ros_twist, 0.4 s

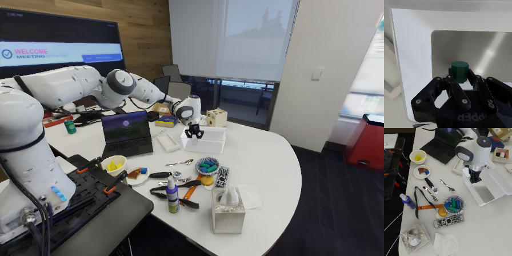R 761 -135 60, 11 6 -99, 36 -93 -1, 38. Camera -55 -627 654, 75 47 -46, 52 -85 -2

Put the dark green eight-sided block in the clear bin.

twist: {linear: {x: 0.001, y: 0.001, z: 0.001}, angular: {x: -0.01, y: -0.01, z: 0.00}}
gripper: {position: 0.054}
